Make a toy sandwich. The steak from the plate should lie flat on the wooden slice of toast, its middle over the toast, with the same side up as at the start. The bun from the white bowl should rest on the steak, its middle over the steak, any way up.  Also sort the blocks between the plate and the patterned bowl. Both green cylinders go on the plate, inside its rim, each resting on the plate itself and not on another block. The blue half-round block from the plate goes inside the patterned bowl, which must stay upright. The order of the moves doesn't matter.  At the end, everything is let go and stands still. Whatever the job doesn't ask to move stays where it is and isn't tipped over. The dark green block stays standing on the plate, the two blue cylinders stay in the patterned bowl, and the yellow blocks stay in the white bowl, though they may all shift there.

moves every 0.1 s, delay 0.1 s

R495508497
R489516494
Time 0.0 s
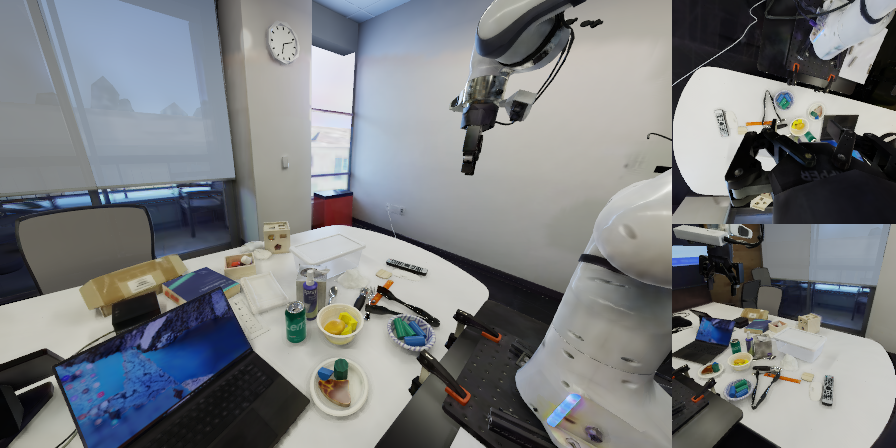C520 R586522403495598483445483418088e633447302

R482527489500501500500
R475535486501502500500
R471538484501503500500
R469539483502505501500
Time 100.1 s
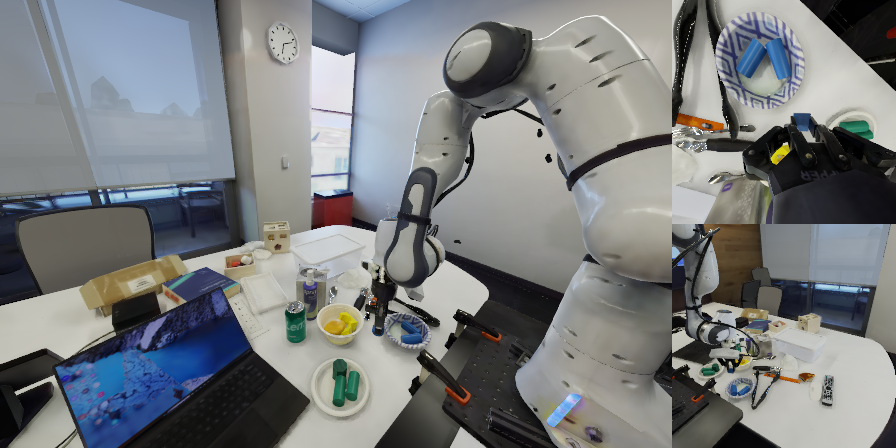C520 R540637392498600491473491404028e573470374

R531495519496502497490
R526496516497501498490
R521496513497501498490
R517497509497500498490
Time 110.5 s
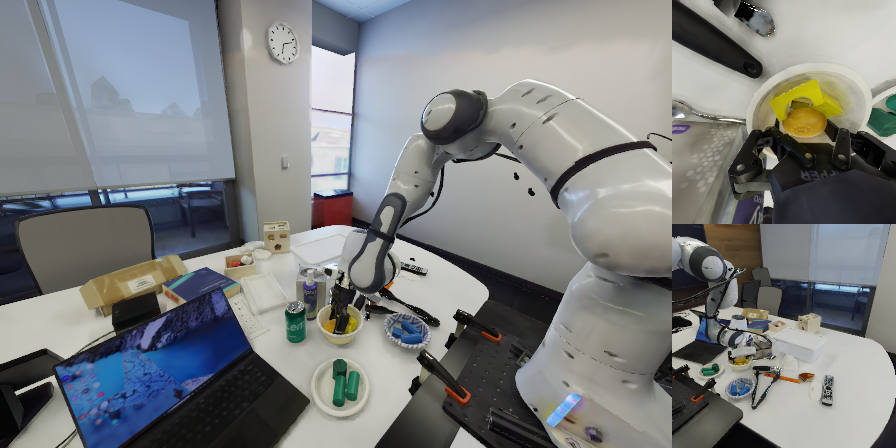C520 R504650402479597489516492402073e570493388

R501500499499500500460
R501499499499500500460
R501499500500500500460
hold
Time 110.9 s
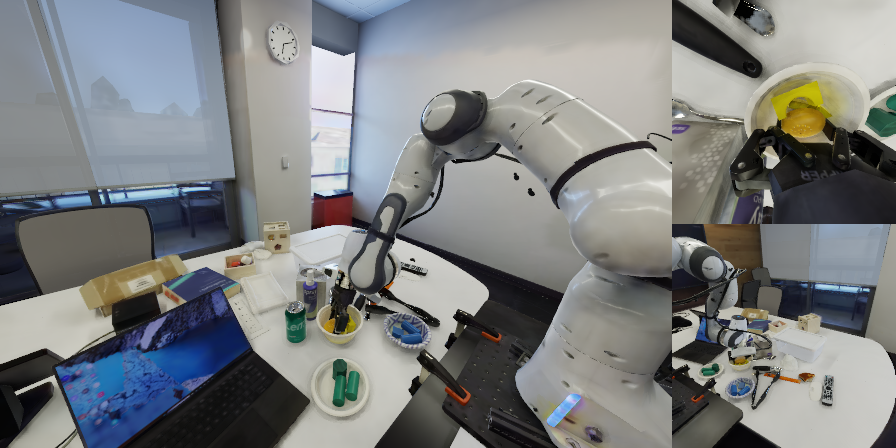C520 R504650402479597489515492402073e570493388

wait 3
R504492498
R508484496
R509474495
R510464494
R507454495
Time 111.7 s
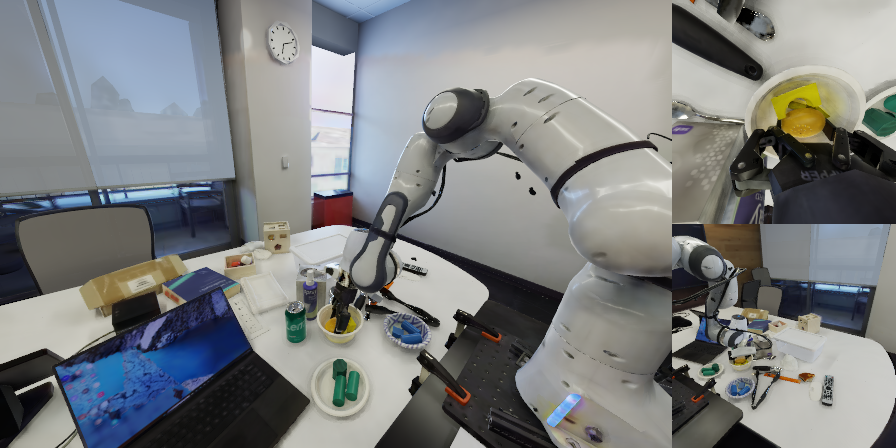C520 R505648402478597489515492401073e572491388

R506448495
R506459495
R507471494
R508483493
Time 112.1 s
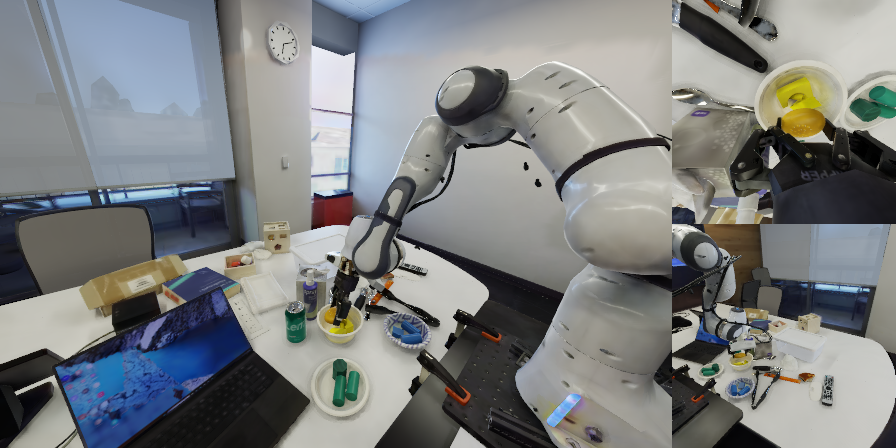C520 R504637403477597490515494401073e576483386

R507491492
R506494492
R504494494
R502494497
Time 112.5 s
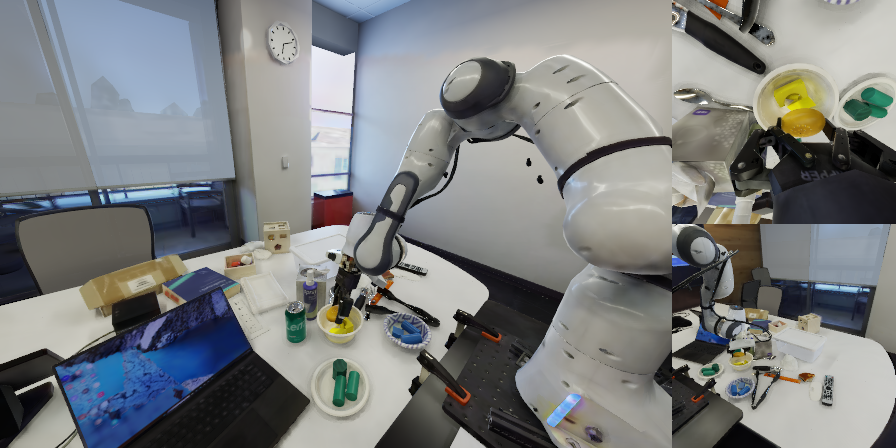C520 R506636401478597489516492402073e577481385

R501495500
R500497501
hold
hold
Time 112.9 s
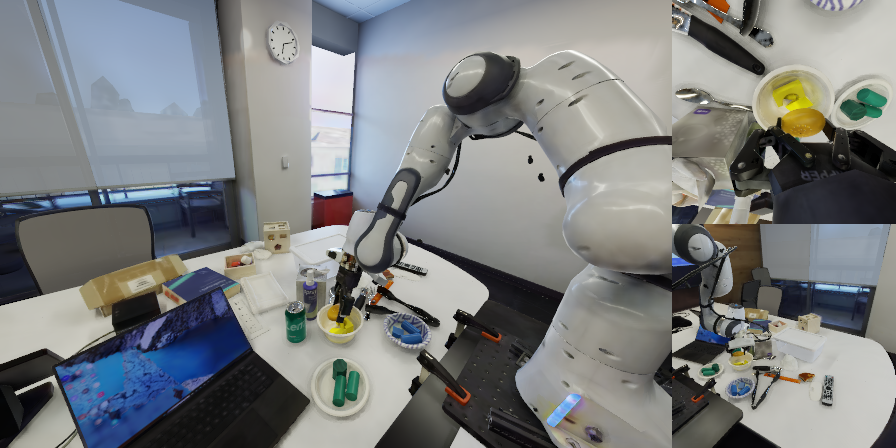C520 R507634401479597489516492402073e577479384

R498502499
R498502499
R498502500
R498502500
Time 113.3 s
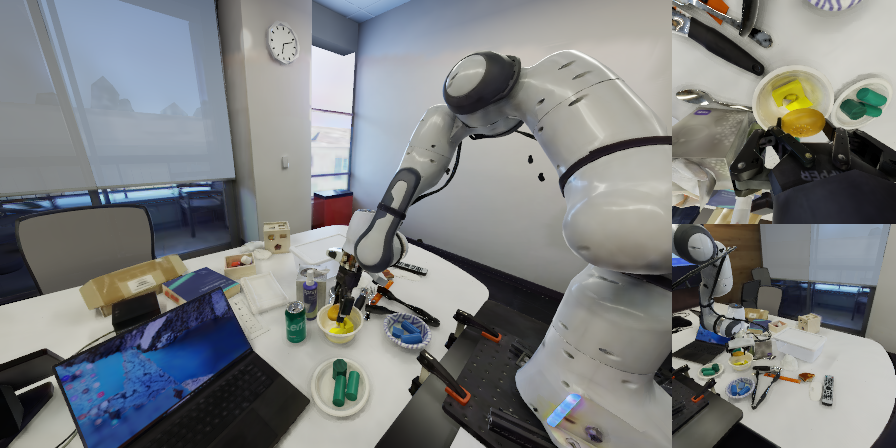C520 R507634401479597489516492402073e577479384

R498502500
R499502500
R499502500
R499502500
R499502500
R499502500
R498502500
R498501501
R498501501
R498501502
R499500502
R499500502
R504500511500501501490
R509500519
R517500531501507501490
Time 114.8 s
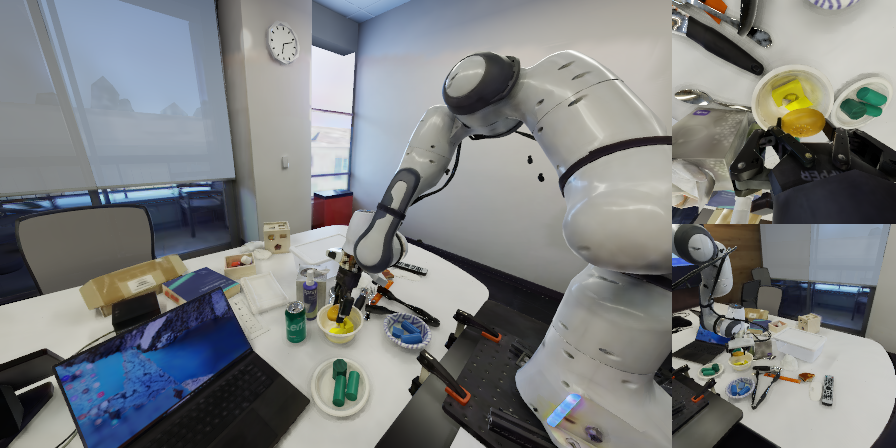C520 R507634402479597489515492401073e578479385

R524501538501510502490
R527501541501512502490
R528501542502515503490
R527501541502517503490
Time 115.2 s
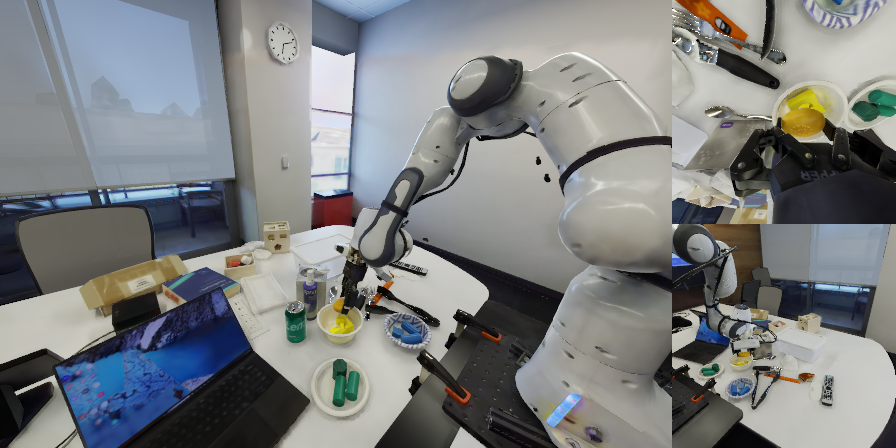C520 R513634413476597493502493400073e583480387

R526501541503518503490
R525501540503519503490
R525501540503520503490
R525501541503520503490
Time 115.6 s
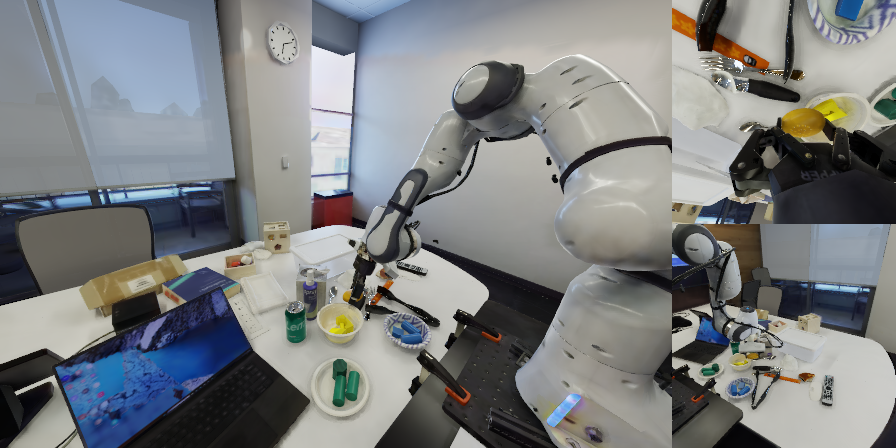C520 R521634426473596500484496401073e587481388

R525502541503520503490
R526502542503520502490
R526503542503521502490
R526503542504521502490
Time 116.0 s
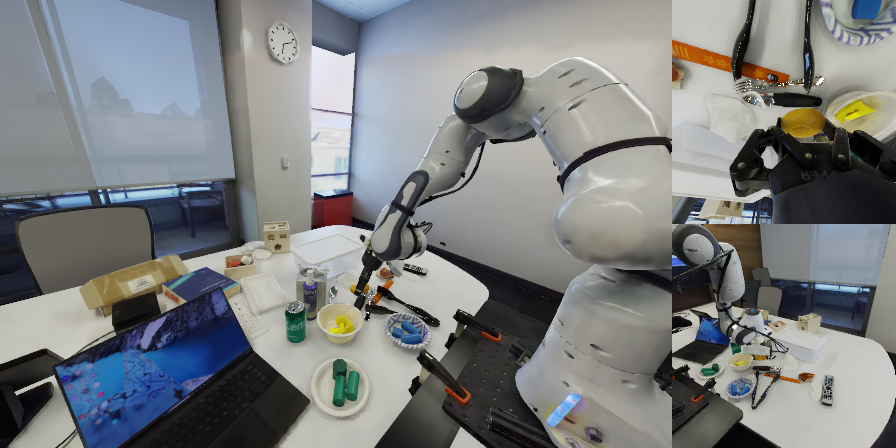C520 R527634436472596508466498406073e589482390

R525503542504520502490
R525503542504520501490
R525504542504520501490
R525504542504520501490
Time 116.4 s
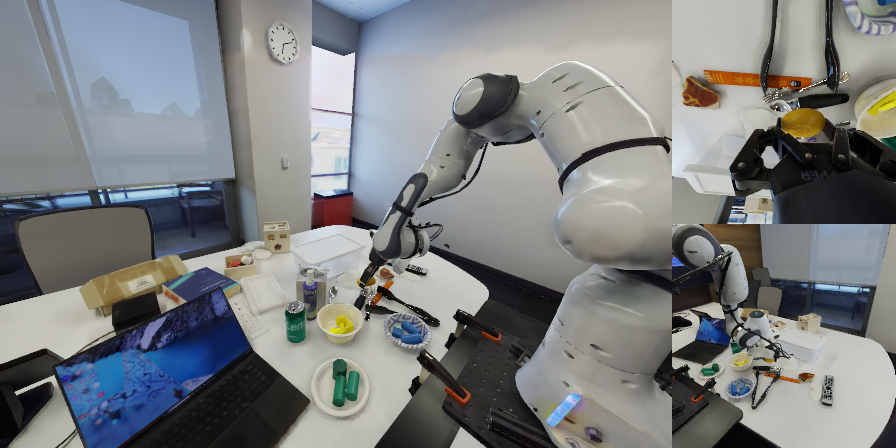C520 R536634450474595518445500417073e589484391

R524505542504520500490
R525506542504520500490
R524506543504520500490
R524507543505520500490
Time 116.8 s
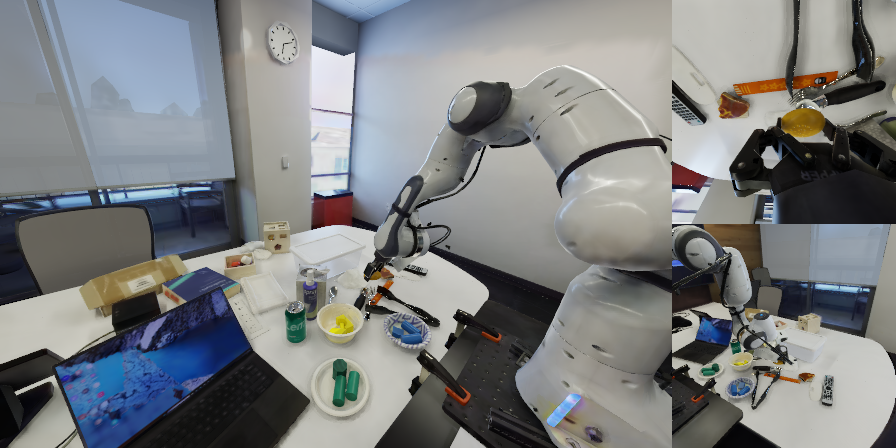C520 R543635462478594526429503430073e588486392

R525508543505520499490
R525509543505520499490
R525509544505520499490
R525510544505520499490
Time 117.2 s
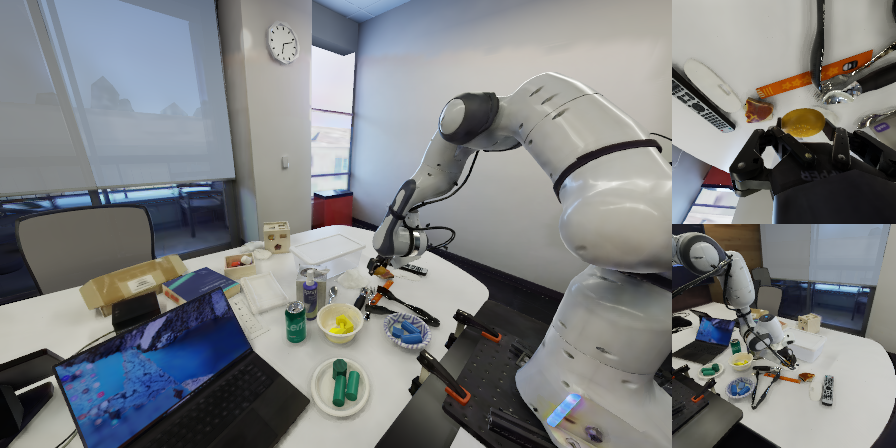C520 R549636473484593533417505444073e584490393

R526511544504519498490
R525513543504518498490
R518512531502513498490
R515514527501510499490
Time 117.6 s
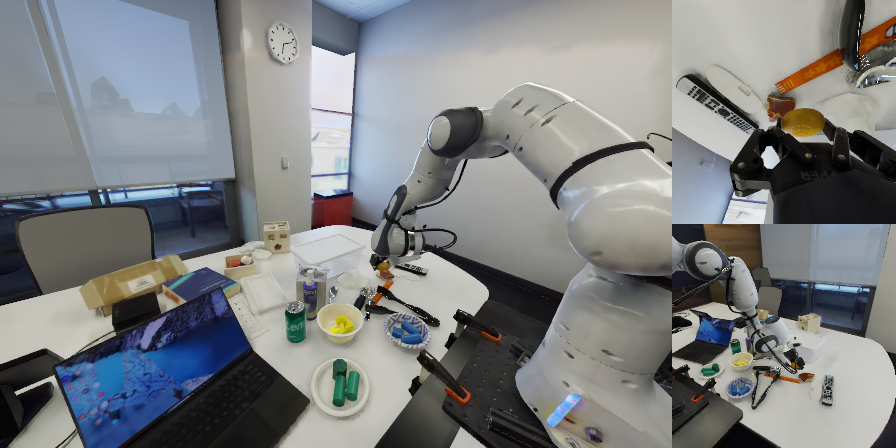C520 R557638486492591540407508463073e579496393

R514514524500507499490
R516514523500506499490
R516513520500505498490
R513514516499503499490
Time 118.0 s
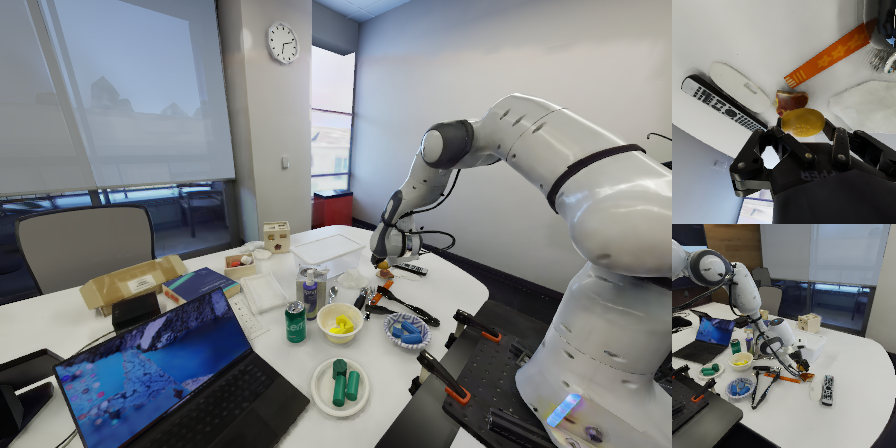C520 R560640492495591542405509470073e577501394

R509514511
R507514509
R508513508
R510513507
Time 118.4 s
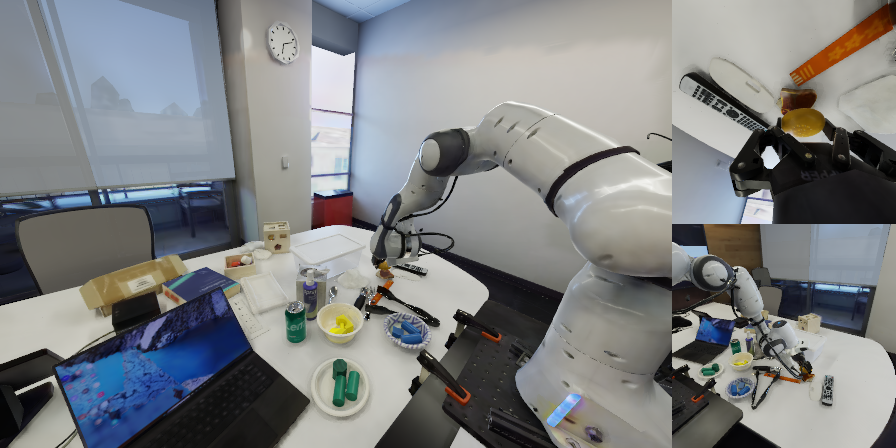C520 R561643495496590542405509471073e577505395

R511513507
R510512506
R509510505
R507507503
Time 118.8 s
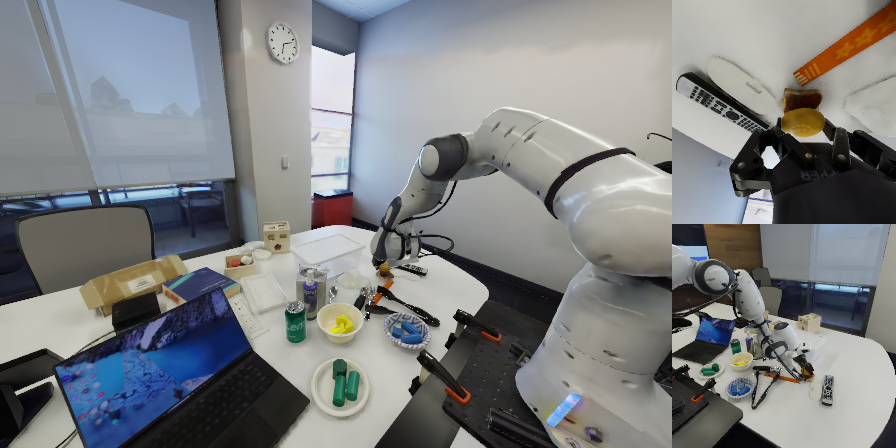C520 R562645497496590543405509471073e577508396

R506505502
R506504501
R506504500
R506504500
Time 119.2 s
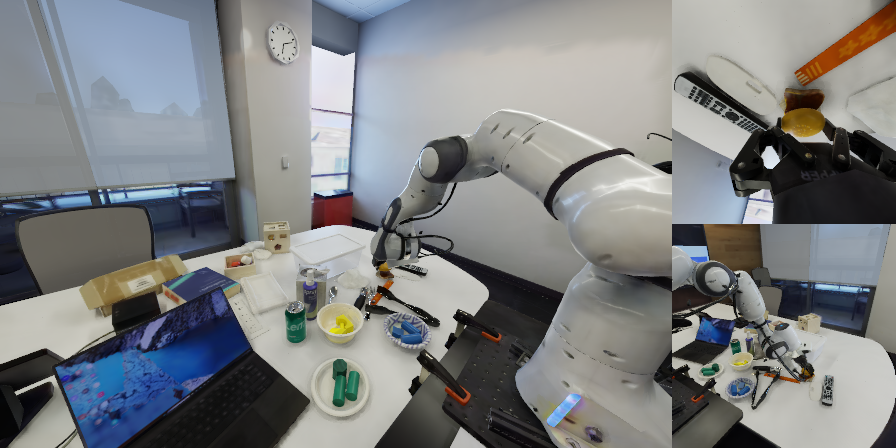C520 R562645497496591542405509471073e578509396

R504503500
R502502500
hold
hold
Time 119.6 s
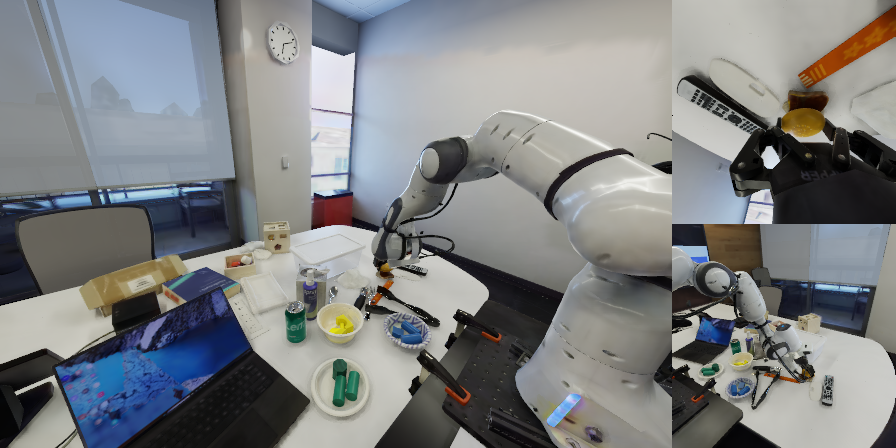C520 R564646497496591541404509472073e578509396

hold
hold
hold
hold
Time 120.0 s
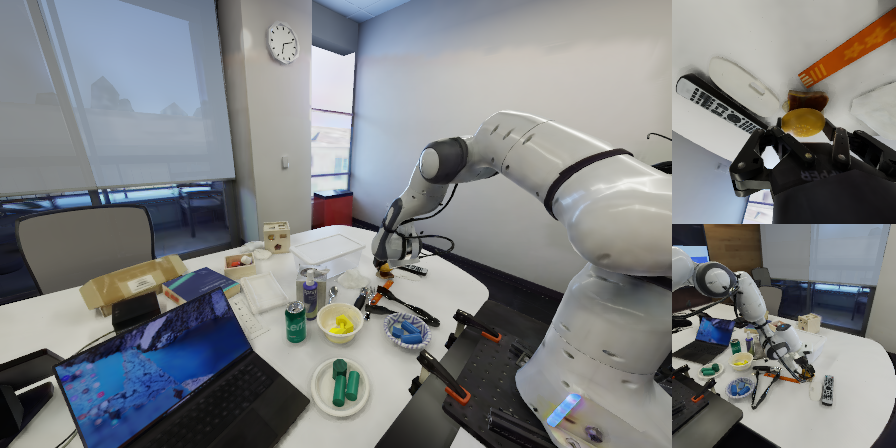C520 R564646497496591541405509471073e578509396

hold
R500502498501501500490
R500504497502501500490
R500507496
R499509495
R499507497503501500490
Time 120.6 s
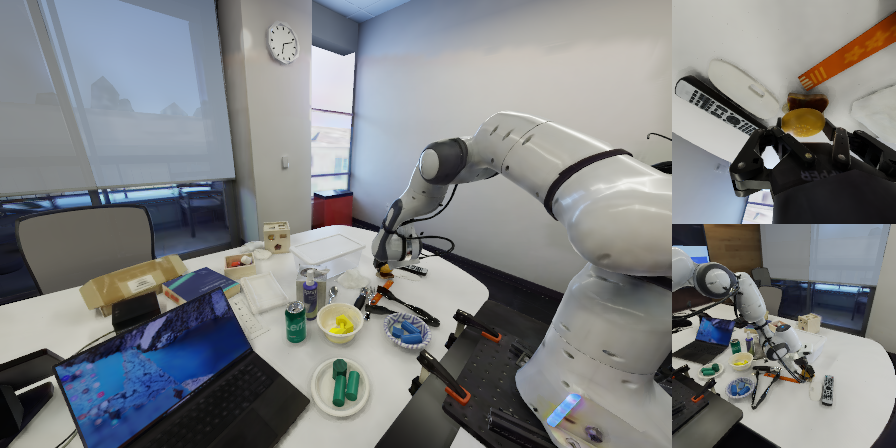C520 R564648496497591541405509471073e578510397

R498504498503501500490
R497501500503501501490
R497499501503501501490
R497498501503501501514
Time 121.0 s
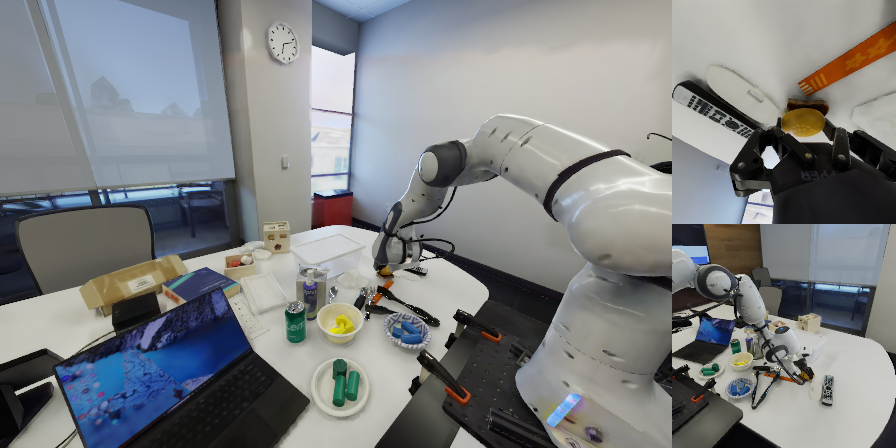C520 R564650495497591541405510470073e578511397

R497498501503501501514
R498499500502501501514
R499500499501501500507
R500501498
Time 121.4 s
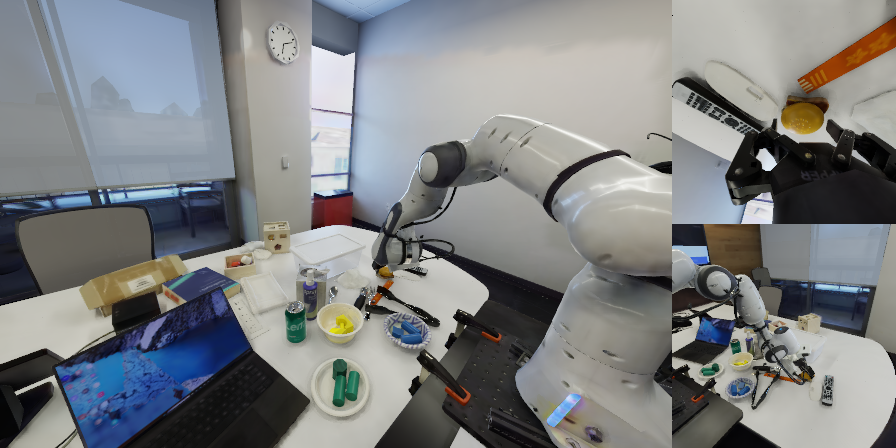C520 R563649496496590543405510470087e578511397

R500500498
hold
R502500499
R502499499
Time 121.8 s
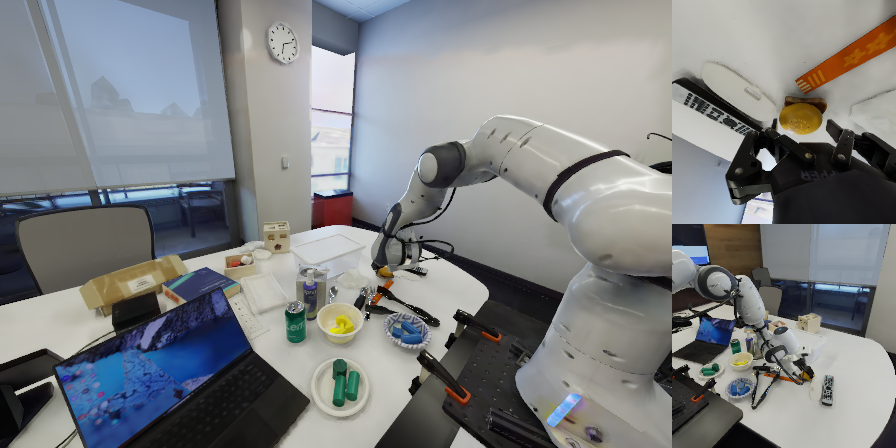C520 R563649496496590543405510471086e578512397

R503499499
R502500499
R502492492
R502485486
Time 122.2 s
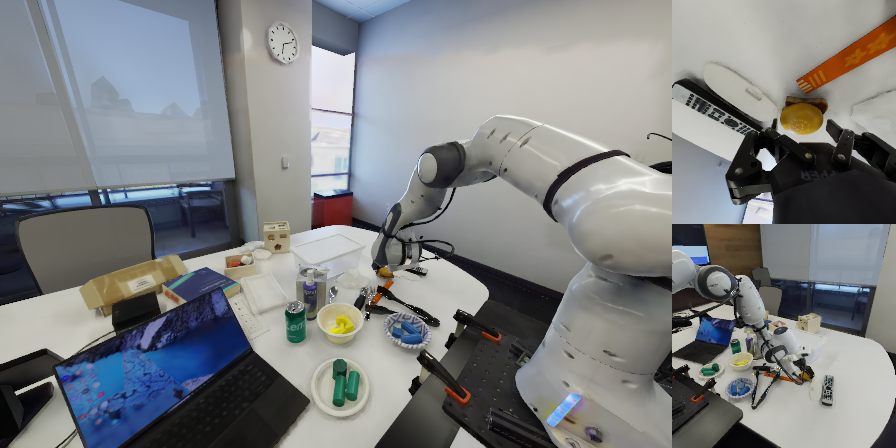C520 R563649496497590543405510471086e577511396

R502475481
R502465478
R502458479
R502454481
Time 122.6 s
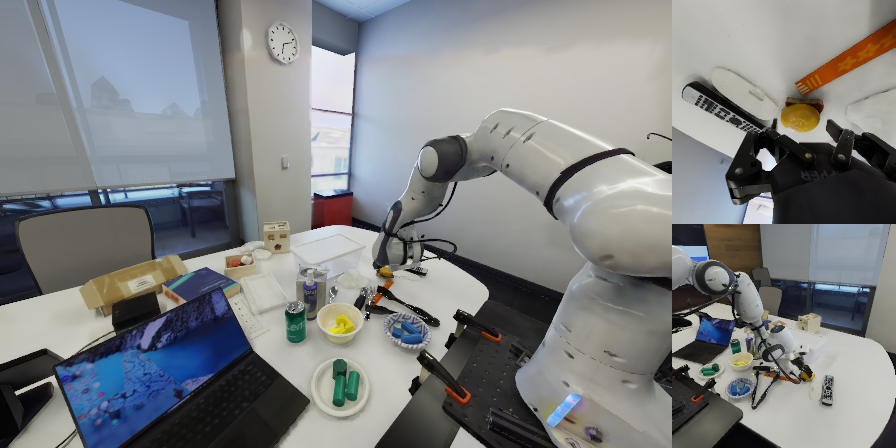C520 R564645493497589545405511472086e577507395

R501451485
R501450489
R500452492
R500454494497499500500
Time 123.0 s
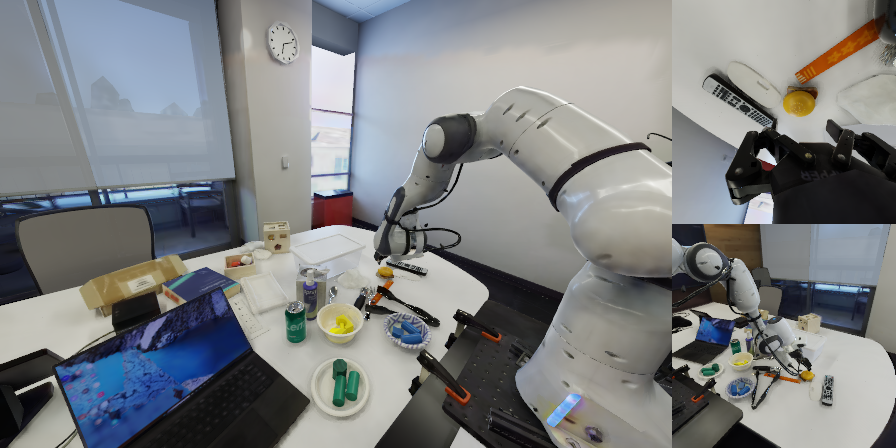C520 R564631492497589546404511473086e577495392

R500467493496499500500
R500479492496499500500
R500490491496499500500
R500496492496499500500
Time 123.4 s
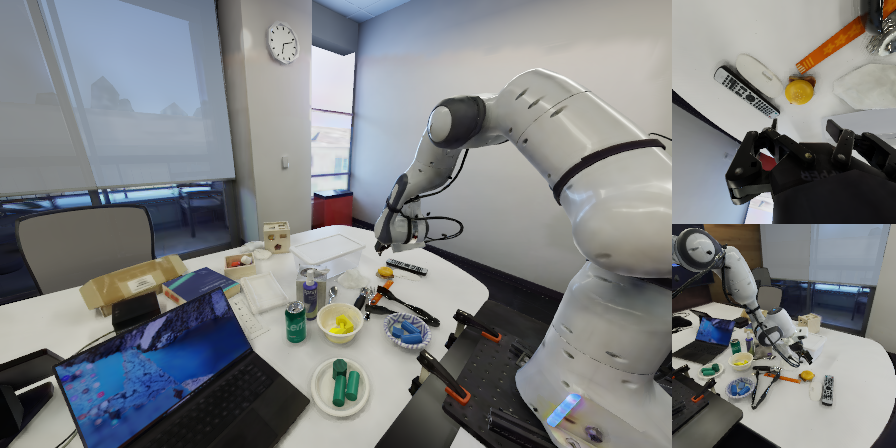C520 R564623492497589546404510473086e577488390

R499498493497499500500
R499497494497499500500
R498496496
R498496497
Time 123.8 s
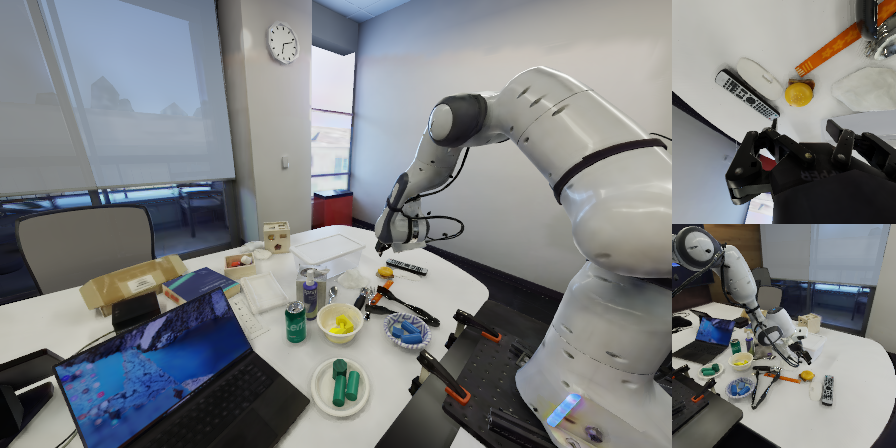C520 R564624491497590544404510473086e578488389

R499496499
hold
hold
hold
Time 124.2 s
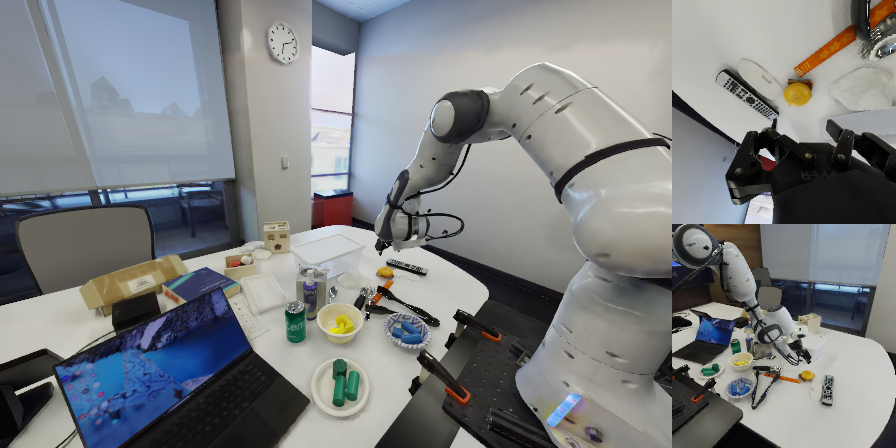C520 R564622490497590543404510472086e578486388

R500502500
hold
hold
R499501502
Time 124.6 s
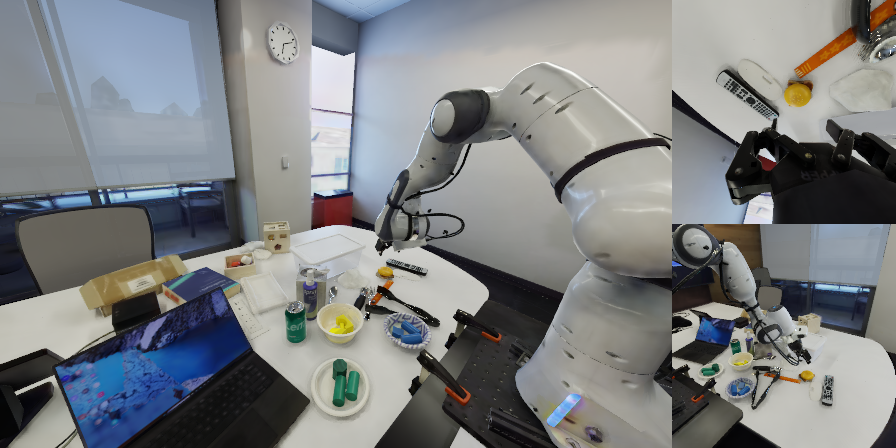C520 R564623490497590543405510472086e578486388

R499501502
R499501502
R500501502
R500501502
R500501502
R500501502
R500501502
R500501502
R500501502
R500501502
R500501502
R500500502
R500500502
R499500502
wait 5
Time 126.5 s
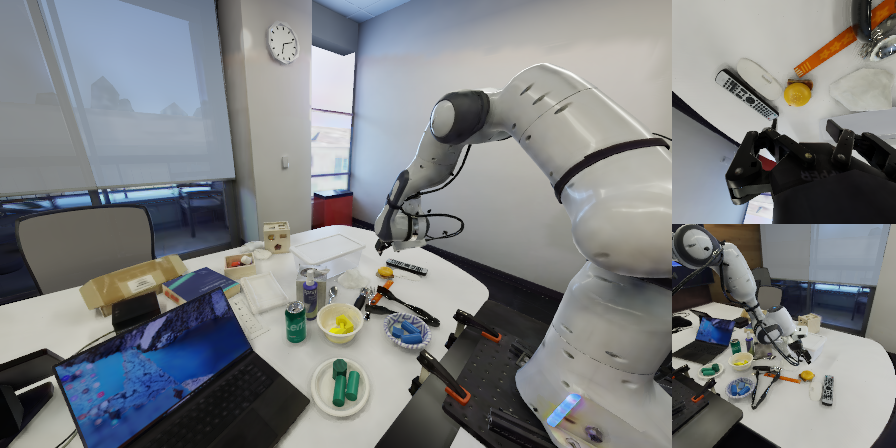C520 R564623490496590543405510472086e578486389

done
